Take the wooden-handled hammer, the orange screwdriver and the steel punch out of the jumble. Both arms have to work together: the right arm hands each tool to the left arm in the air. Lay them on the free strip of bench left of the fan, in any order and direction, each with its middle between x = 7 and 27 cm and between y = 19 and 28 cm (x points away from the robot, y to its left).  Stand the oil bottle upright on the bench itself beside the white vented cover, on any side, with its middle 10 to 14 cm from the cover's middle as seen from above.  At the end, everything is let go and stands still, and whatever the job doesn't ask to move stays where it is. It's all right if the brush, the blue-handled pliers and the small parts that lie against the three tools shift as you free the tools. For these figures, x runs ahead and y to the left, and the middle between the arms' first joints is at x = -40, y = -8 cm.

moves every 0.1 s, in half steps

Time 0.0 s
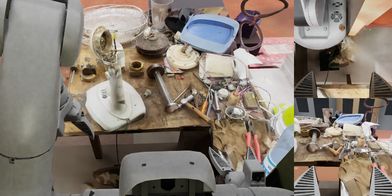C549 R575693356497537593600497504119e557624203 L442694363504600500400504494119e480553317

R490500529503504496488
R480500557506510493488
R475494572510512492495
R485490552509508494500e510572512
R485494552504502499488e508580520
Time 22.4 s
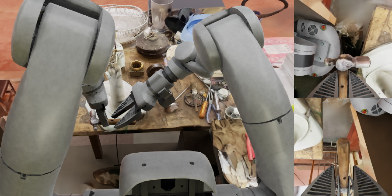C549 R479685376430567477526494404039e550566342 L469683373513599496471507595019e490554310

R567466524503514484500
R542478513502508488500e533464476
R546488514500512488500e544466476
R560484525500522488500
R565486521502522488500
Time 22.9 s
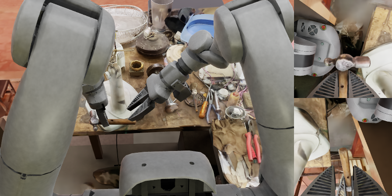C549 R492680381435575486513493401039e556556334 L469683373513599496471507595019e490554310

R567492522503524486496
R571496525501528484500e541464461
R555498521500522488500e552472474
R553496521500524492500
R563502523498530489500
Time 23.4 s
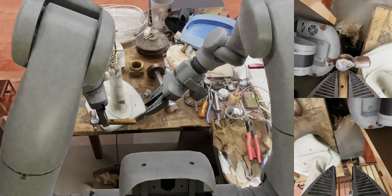C549 R507679386441581500490493401036e562549326 L469683373513599496471507595019e490554310

R549502518500524492500
R549502522500524490500e523486478
R563504529498532487500e525484477
R567504530496536489494
R563506531496538491494
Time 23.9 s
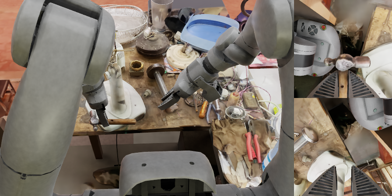C549 R521680393450586514463493407031e565546320 L469683373513599496471507595019e490554310

R562508535496540489500
R560508535496538489500
R554508534496538491500e503498496
R550506537495538493500e506500501
R539506537495538495495
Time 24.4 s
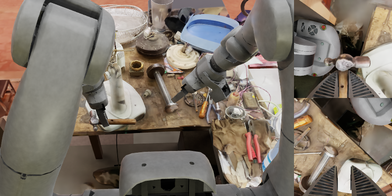C549 R534682402463589526433494426028e563545319 L469683373513599496471507595019e490554310

R537508538495538493495
R534512535493536493500
R530512535493536493500
R524514533493538494500
R520516531493536494500
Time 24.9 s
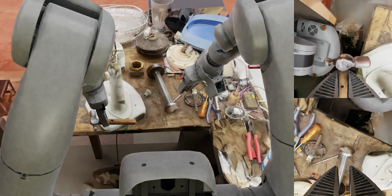C549 R540683412477592532412494454024e557548322 L469683373513599496471507595019e490554310

R516518530491536494500
R512520529491536494500
R507520526491536494500
R507520526491536494500
R505522526491536494500
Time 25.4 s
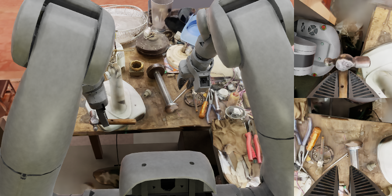C549 R542687420491595531401495486024e552554330 L469683373513599496471507595019e490554310

R503524525491536496500e503534544
R499526524489536496500e508536549
R495528524488536500500
R496534522488536500500
R498536520490536498500
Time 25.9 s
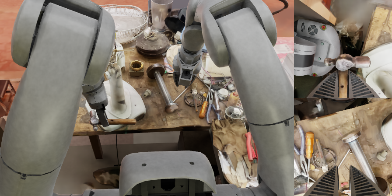C549 R540692427502597524402497521024e552563341 L469683373513599496471507595019e490554310

R496542520490536498500
R496546520490536498500
R498554522490536500500
R501556523492534500500
R505542513496522499500
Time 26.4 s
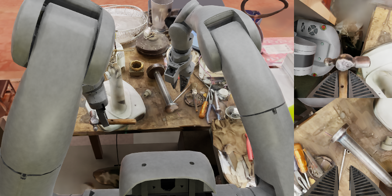C549 R539703432508599515413499550024e554576351 L469683373513599496471507595019e490554310

R505536507498514500500
R503534507498512500500
R501534504498510500500e489528512
R500528502498508500500e486522509
R502522500498506500500
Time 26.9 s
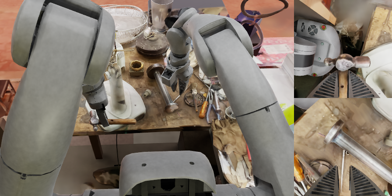C549 R539710433509599513419499558024e553582354 L469683373513599496471507595019e490554310

R502518502
R507514504500504500500
R505514503500506498500
R505512503498506498500
R504512503
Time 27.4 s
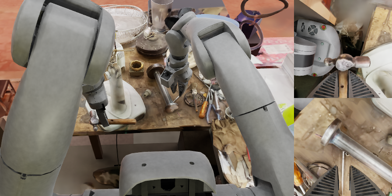C549 R539713434510599512421500561024e553585355 L469683373513599496471507595019e490554310

R504512503500504500500
R502508500
R502506498
R502504498
R500504498
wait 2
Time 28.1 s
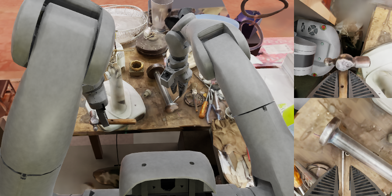C549 R539714434510599512422500563024e553585356 L469683373513599496471507595019e490554310

hold
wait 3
L491500504500492498490e498500502
L465500511505470497490e493498507
L432502513505442495490e487498512
L398504510505420495490e482498517
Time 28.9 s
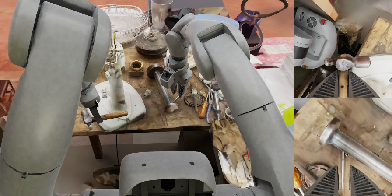C549 R539714434510599512422500563024e553586356 L460682376517598505445505583019e488554311

L380504500505408495490e478498518
L375506483506406493490e478496516
L388506471504414493490e479498514
L413506466501432494490e483498511
L446506473501456496490e491498506
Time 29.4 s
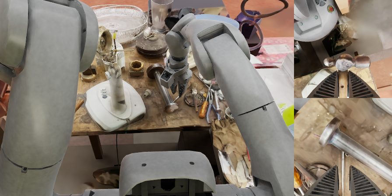C549 R539714434510599512422500563024e553586356 L434682374513597522404507527019e483553315

L479504483498482498490e495500503
L494504491
L499502496
L499502496
L499502496
L499502496
L499500496
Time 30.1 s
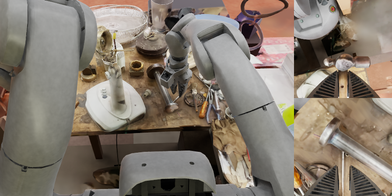C549 R539714434510599512422500563024e553586356 L432683373513597522403508523019e482554316

hold
L500512518504498501490e498506510
L498544571512494500490e485520542
L490582627522486500490e468542579
L474612650528476502490e455562601
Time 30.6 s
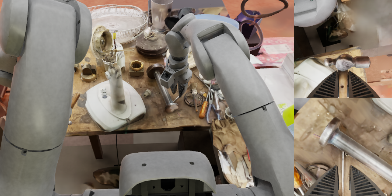C549 R539714434510599512422500563024e553586356 L430693391510593534401505515019e479559325

L450624633526466503490e453576603
L436614593519466506490e458576587
L448580546511476506490e472556556
L476536516504490503490e489526524
L495510505
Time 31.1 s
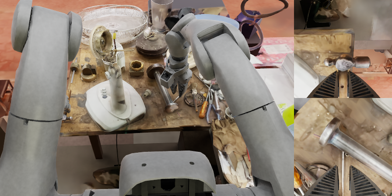C549 R539714434510599512422500563024e553586356 L420712407499589546400501495019e471571341

L499500504
hold
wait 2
L501510506
L502522509
L502528509e471504510
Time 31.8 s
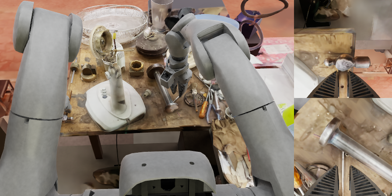C549 R539714434510599512422500563024e553586356 L420714408499589546400501495019e471573342

L502526509e465500509
L501516506
L502514502
L500508502500500500520
L500502502500500500520e492498500
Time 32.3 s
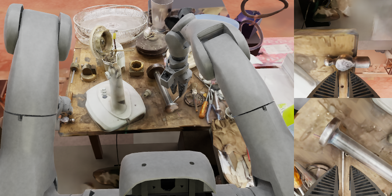C549 R539714434510599512422500563024e553586356 L420718409499589546400501494020e466574343

L500500500500500500518
hold
hold
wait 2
L501472494497514504500
L502446488493528505500
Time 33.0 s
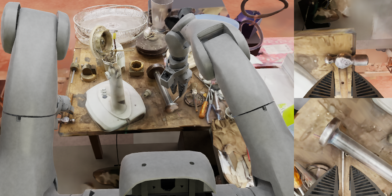C549 R539714434510599512422500563024e553586356 L420715408501589545400500502037e466571342

L521440478491532504500
L543448470491534504500e508452461
L550452463491536504493e503448456
L548450467491534504493
L550450465491536504500
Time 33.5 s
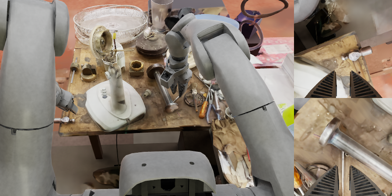C549 R539714434510599512422500563024e553586356 L431703400510593535406497534030e470562332

L550452463491536504500e511460455
L550452463491536504500e502458451
L548450467491534504500
L549450469491534504500
L548450467491536504500e511472455
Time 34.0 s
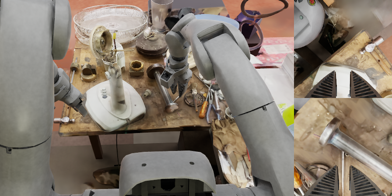C549 R539714434510599512422500563024e553586356 L445692390516596522423498564030e475554322

L546452464491536504500e503470454
L548450467491534504500
L548450467491536504500
L546450466491536506500e506480458
L549452469491536506500e500478459
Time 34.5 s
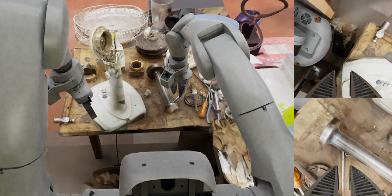C549 R539714434510599512422500563024e553586356 L458680380516598507449502586030e478549311

L547450469491534504500
L546452466491534504500
L548452467491536504500
L528472481495522503500
L507490497500508502500
